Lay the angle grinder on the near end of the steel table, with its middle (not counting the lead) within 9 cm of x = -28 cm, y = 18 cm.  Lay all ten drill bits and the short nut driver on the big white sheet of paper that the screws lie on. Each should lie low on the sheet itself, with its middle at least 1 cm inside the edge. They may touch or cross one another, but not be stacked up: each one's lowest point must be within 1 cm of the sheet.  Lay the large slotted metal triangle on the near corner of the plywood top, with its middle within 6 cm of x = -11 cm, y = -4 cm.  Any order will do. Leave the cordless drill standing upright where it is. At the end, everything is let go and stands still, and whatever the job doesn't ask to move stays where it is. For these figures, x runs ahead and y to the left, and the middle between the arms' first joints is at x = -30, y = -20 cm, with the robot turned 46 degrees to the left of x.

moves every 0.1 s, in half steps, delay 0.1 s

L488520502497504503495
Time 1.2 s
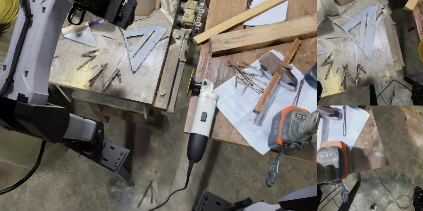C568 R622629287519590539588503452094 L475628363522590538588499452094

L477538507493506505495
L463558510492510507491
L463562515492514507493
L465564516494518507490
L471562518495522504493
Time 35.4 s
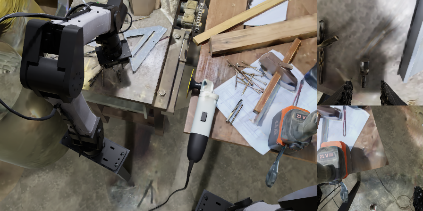C568 R622629287519590539588503452094 L467693362500600498595500531032

L498494501
L500494500
L500494500
L500494500
L500494500
L500494500
L502496499
L502496499
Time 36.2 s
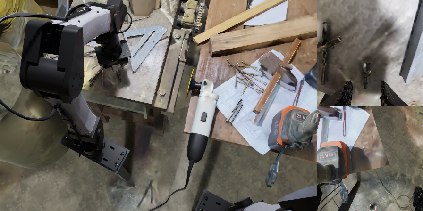C568 R622629287519590539588503452094 L466693362499600498595501530032

hold
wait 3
L499516496499504498500
L498528494499508498500
L498536494499510498500
L501534504501508497500
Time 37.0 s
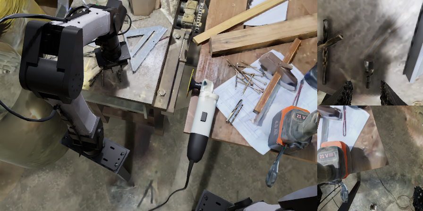C568 R622629287519590539588503452094 L466695361499600497596502529032

L502532512504506499500
L505534513
L504536509
L503536507
L502536506
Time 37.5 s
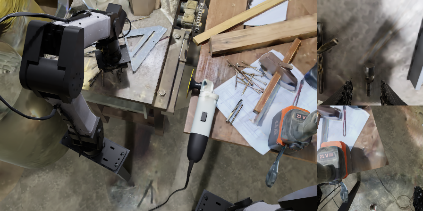C568 R622629287519590539588503452094 L466698361500600499596501526032

L502536506
L501534504
L501528504
L501524504
L501522504
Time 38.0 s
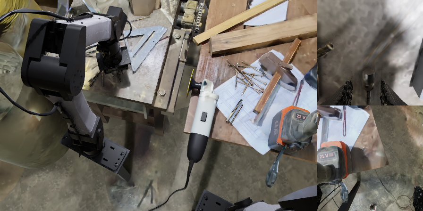C568 R622629287519590539588503452094 L466700361500600499597500526032

L501522504
L501522502
L500516500
L500508500
hold
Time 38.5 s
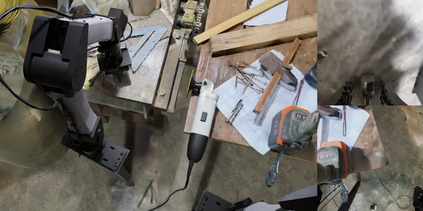C568 R622629287519590539588503452094 L466703361500600498597501526032

hold
hold
hold
hold
L500500500499500498468
L500500500499500498468
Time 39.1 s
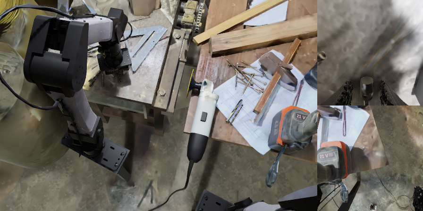C568 R622629287519590539588503452094 L466703362500600499597501526022

L500500500499500498488
L502500499500500500489
L502500499500500500489
L502500499500500500489
L502470499
L502442499
L529408491500506500490
L556380489502514499490
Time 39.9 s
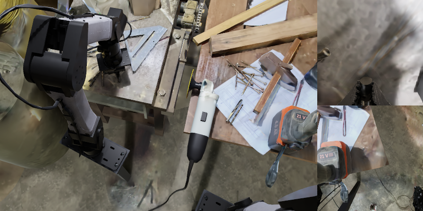C568 R622629287519590539588503452094 L466701361499600497597502525012

L587374477504522499490
L604386459500526500490
L604400447496526501490
L599404446494524502490
L585412454496518501490
